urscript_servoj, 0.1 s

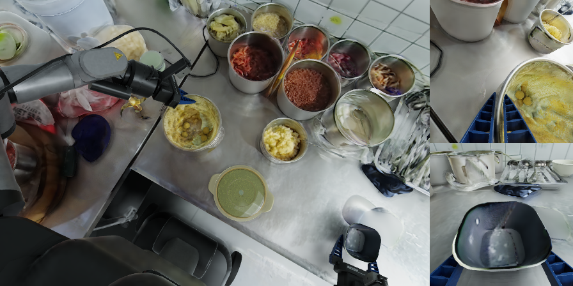R joints 0 -75 65 -78 102 54 88, 311 -464 33, 93 11 -36, 12 -99 0, 89. L joints -59 73 -80 -80 -29 -33 -31, 461 227 114, 36 -62 -69, -62 -72 32, 10. Camera 223 4 839, 20 11 -97, 49 -87 0
servoj([0.0086, -1.3113, 1.1328, -1.3570, 1.7889, 0.9492, 1.5417]) # right
rq_move(31) # right
servoj([-1.0364, 1.2821, -1.3962, -1.3927, -0.5089, -0.5687, -0.5371]) # left
rq_move(229) # left

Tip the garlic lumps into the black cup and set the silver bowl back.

rq_move(134) # right
servoj([-1.0384, 1.2885, -1.3942, -1.3944, -0.5065, -0.5683, -0.5408]) # left
rq_move(255) # left
